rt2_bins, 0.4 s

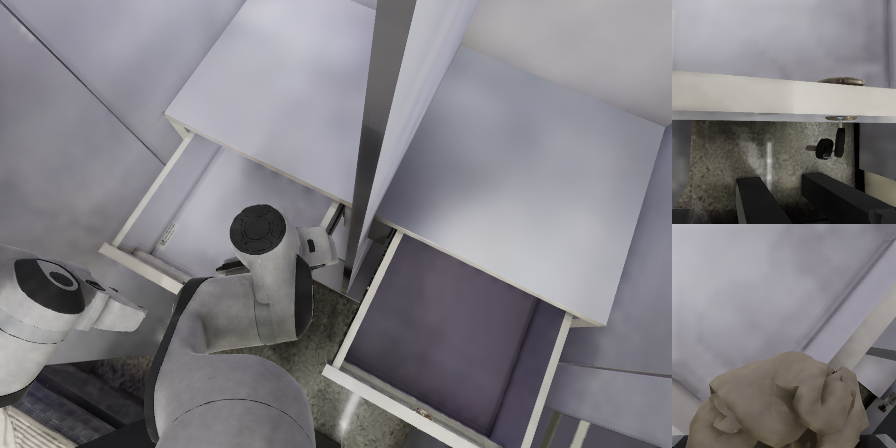R 527 86 28, -1 0 -100, 63 -77 0, 59. L 331 334 18, 7 -30 -95, 0 -95 30, 77. Camera 460 -56 758, 25 13 -96, 46 -89 0

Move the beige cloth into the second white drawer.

0 127 91 130 128 128 104 198 128 128 128 128 128 128 2
